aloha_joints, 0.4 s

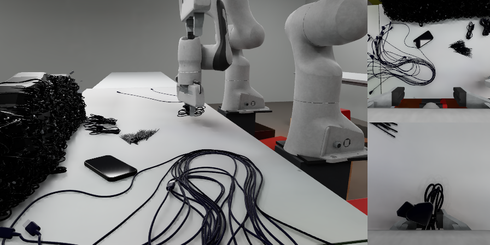R joints 27 13 8 -164 -16 177 84, 262 -94 37, -1 1 -100, 19 -98 -1, 18. L joints 1 -39 -1 -158 1 119 46, 329 310 307, 0 3 -100, -2 -100 -3, 78. Camera 468 1012 261, -16 -96 -23, -99 16 0
[0.011, -0.679, -0.012, -2.760, 0.017, 2.079, 0.798, 1.00, 0.467, 0.222, 0.139, -2.868, -0.277, 3.088, 1.468, 0.23]

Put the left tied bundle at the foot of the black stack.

[0.011, -0.679, -0.012, -2.760, 0.017, 2.079, 0.798, 1.00, 0.376, 0.086, 0.258, -2.923, -0.165, 2.999, 1.372, 0.18]
